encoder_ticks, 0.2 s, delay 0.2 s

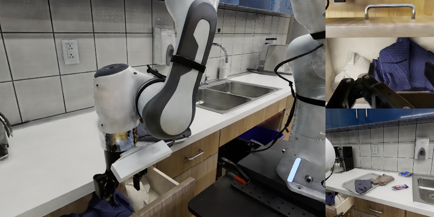R joints 55 27 -1 -133 -15 158 66, 299 412 -10, 8 -7 -99, -1 100 -7, 76. Camera -122 649 397, 71 -63 -32, -67 -75 0
2677,2352,2041,535,1874,3848,2794,76

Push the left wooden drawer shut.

2684,2267,2062,481,1900,3779,2796,76
